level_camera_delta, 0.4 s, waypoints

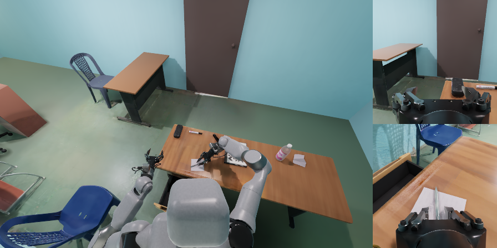R 63 1156 581, -67 71 -23, -33 0 95, 30. L -248 967 605, 9 23 97, 100 0 -9, 88. Camera 1178, -2 75 66, 100 3 0

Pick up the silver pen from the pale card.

R501513500500500500501
